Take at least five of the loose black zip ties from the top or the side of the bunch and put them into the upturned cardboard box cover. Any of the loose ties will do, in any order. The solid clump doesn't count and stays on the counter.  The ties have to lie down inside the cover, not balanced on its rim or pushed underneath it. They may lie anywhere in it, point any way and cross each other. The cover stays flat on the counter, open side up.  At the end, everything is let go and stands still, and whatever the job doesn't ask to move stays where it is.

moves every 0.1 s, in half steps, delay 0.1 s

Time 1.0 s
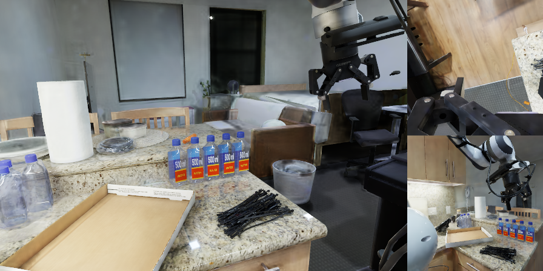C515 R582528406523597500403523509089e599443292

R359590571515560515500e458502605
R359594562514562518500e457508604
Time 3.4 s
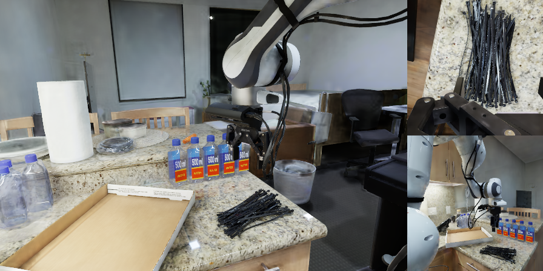C515 R529568418499600500440500580089e583449326

hold
hold
R501522497502500499484
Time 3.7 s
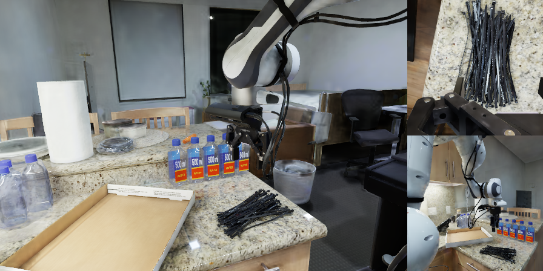C515 R529568418499600500440500580089e583450326

R498544496502502499484
R496574493503504501471
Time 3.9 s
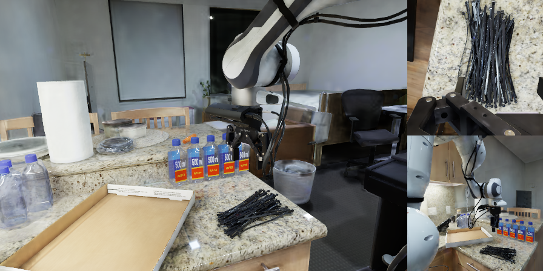C515 R528570419499600500440499580075e583450327

R498592488502506499481
R500582487502504499485
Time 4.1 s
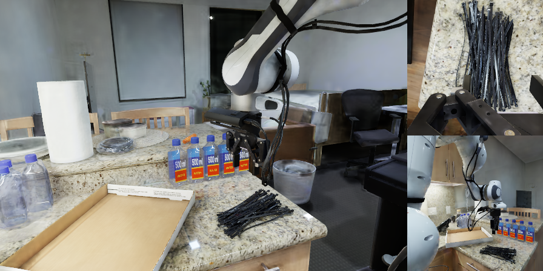C515 R528575419498600500442498581067e582451329

R502574487504504498475
R502560490504502498484
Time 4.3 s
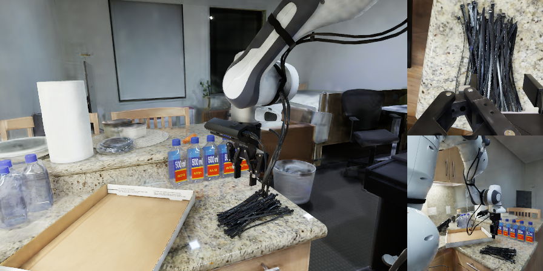C515 R527581418497600500443498582058e581453332

R502550490505502497485
R502542490504500495493
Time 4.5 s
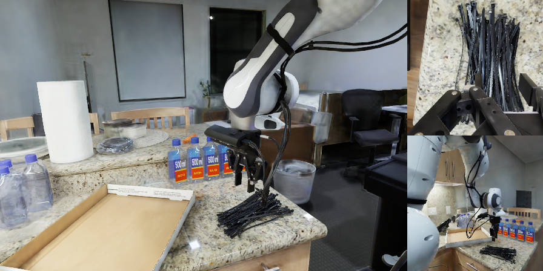C515 R527586418497600501444498583042e580454334

R503536489
R504530491
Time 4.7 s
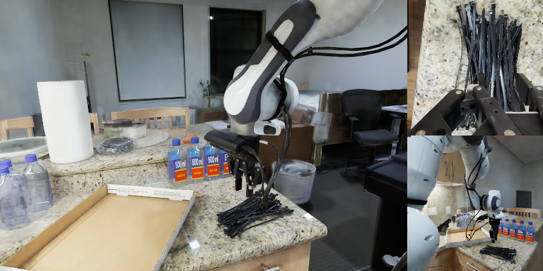C515 R526588417497600501445497583042e580455336

R505526493
R506524495503500496500
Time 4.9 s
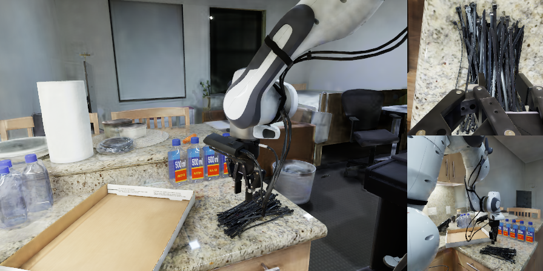C515 R526590417497600501445497583042e580455336

R508522494
R508522494
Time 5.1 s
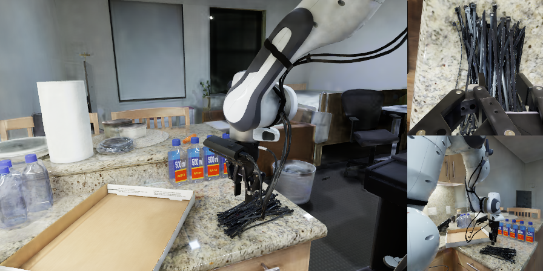C515 R526591417496600501445497584042e579456337

R508520494
R508514494504498495500
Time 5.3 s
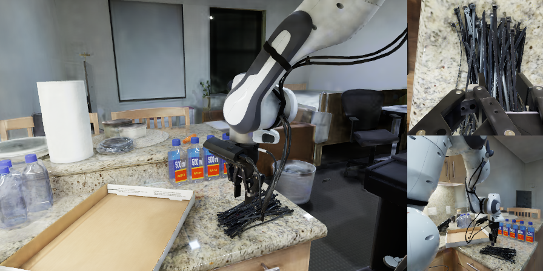C515 R526592417496600501446497584042e579456338

R510510493504498495500
R510504493504496495500
